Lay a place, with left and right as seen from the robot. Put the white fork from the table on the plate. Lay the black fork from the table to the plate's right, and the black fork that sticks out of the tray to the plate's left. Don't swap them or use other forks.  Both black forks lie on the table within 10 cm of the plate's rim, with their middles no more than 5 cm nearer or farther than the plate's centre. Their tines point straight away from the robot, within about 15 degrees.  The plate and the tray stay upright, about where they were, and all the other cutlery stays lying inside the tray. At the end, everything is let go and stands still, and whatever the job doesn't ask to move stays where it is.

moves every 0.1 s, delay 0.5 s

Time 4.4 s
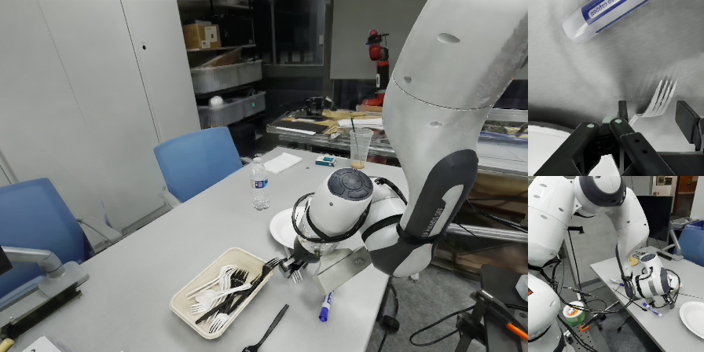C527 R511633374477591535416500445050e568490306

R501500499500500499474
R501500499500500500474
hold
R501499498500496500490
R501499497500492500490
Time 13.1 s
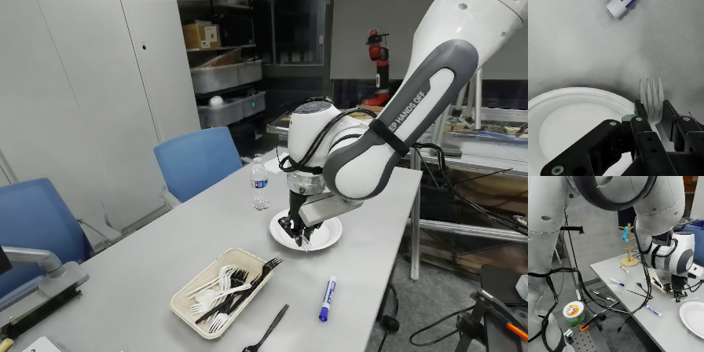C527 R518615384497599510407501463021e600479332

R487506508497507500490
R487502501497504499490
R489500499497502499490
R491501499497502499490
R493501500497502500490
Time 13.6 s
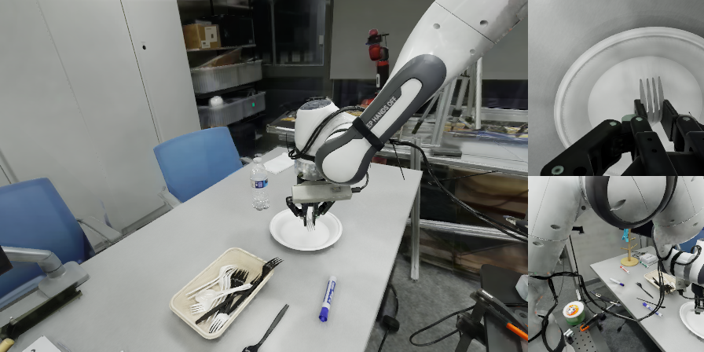C527 R525620405500599511400500499021e599484338

R493502500497501500490
R495502501
R497502500
R498501500
hold
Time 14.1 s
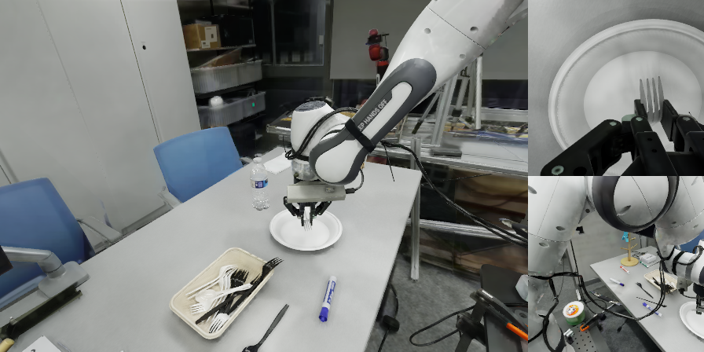C527 R523620406500599510400500503021e597486339

hold
R500498498
R500498498
R501498498
R501499499
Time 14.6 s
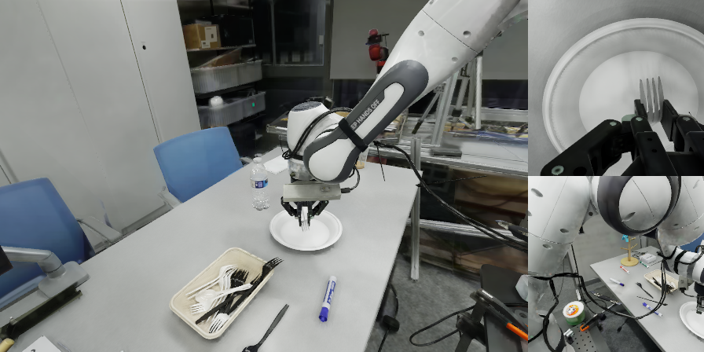C527 R522621406501600508400500505021e596488340

R502499500
R502499500
R502499500
R502499500
R502499499
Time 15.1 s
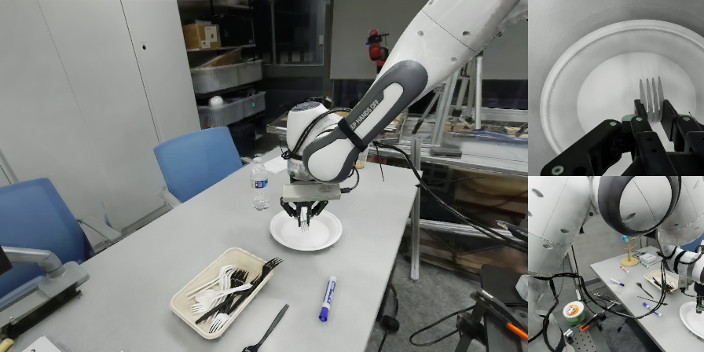C527 R521621406501600508400500504021e596488340

R501499499
hold
hold
hold
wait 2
R501509500
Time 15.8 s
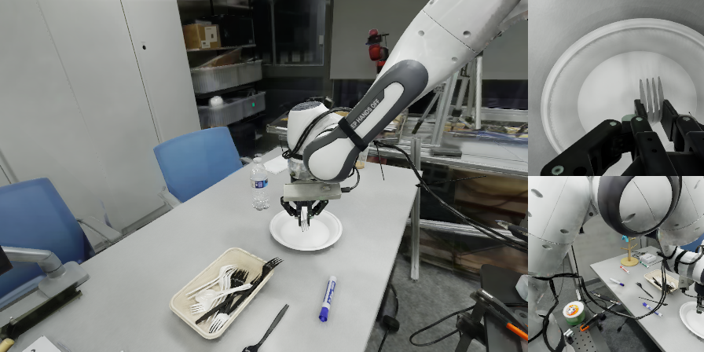C527 R521621406500600508400500504021e596488340

R500518502
R499528502
R499537503
R499536504
R498531506503500501490
R497521508504500501490
R495513509504500501490
R494507510504500501490
R494505510504500501490
R494505510504500501523
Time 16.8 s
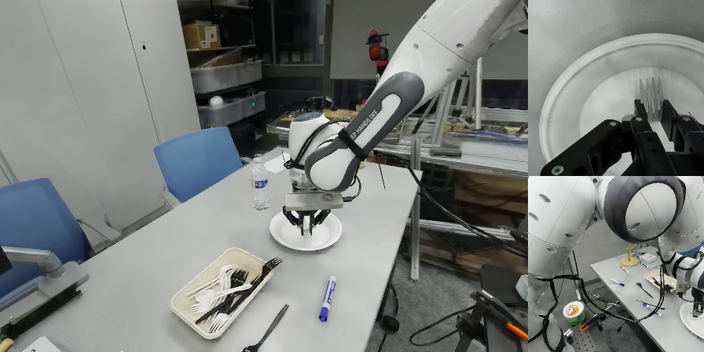C527 R523628403501600505400501504021e595491342

R494505510504500501523
R495506509504501500523
R496506506503501500513
R496504503
R497502501
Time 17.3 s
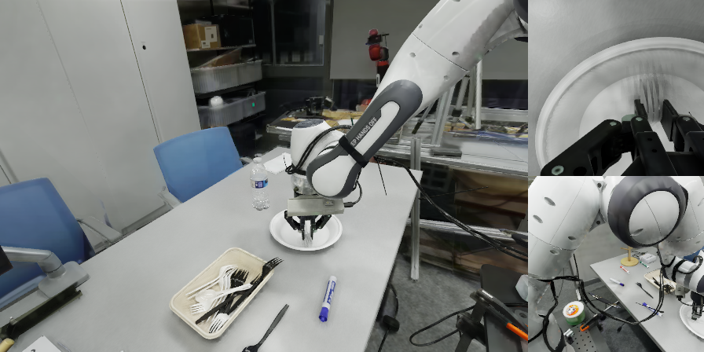C527 R523631403501600504400501504021e595493343

hold
hold
R502499501
R502499500
hold
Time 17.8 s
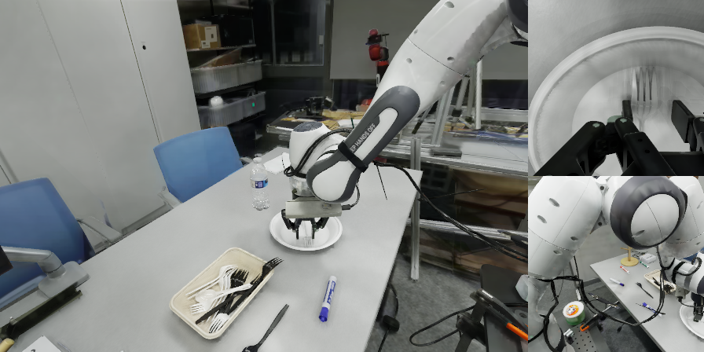C527 R522632405500600508400500504043e593494343

hold
hold
hold
hold
hold
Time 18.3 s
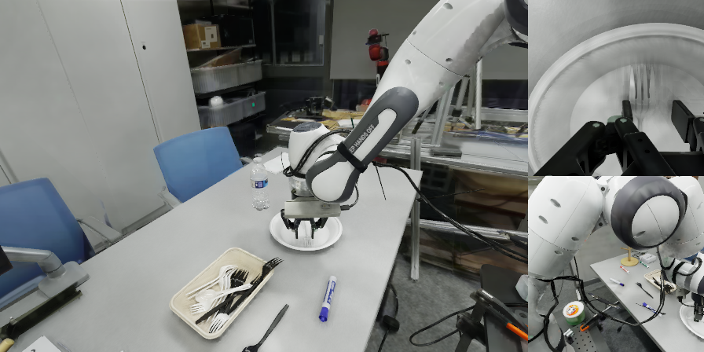C527 R522632406500600508400500504043e593494343

R501491498
R501482497
R495466486501507500500
R489452474502515499500
R478453452503526498514
R469458433504533497514
R464466423504538496511
R464473421505541495500
R470477431505538495500
R475480441504535495500
R484484460502527496500
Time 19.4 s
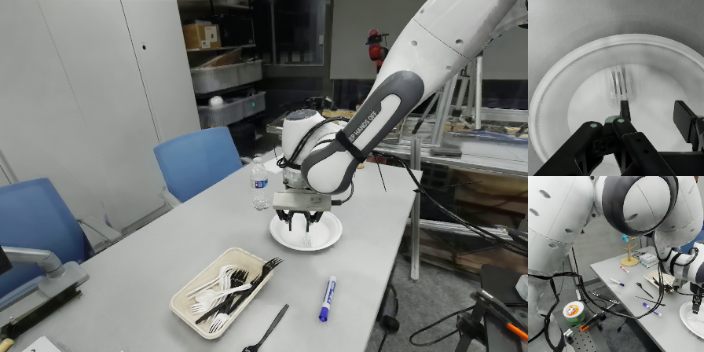C527 R516622401500599512402498520051e592489337

R489488474501521497500
R496493488500514498500
R501496495499508499500
R502498497498505499500
R503499497497503499500
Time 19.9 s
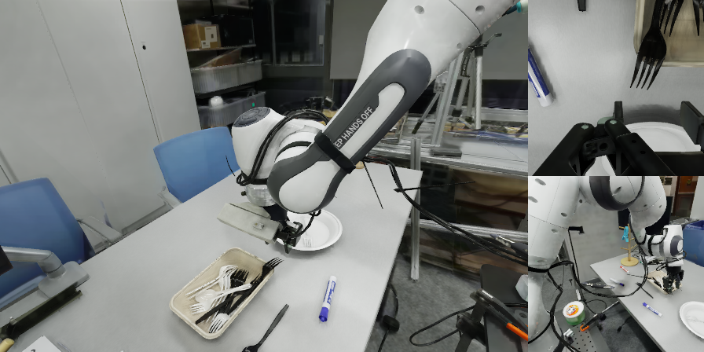C527 R500614374511598517420499560057e582483321

R501499495497502499500
R501499494497502499500e497500495
R500499495
R500498496
R500499498
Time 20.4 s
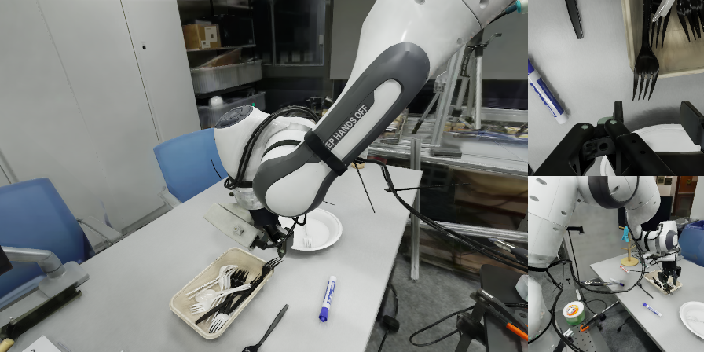C527 R498611371514597518429497570057e580483318

hold
hold
hold
hold
hold
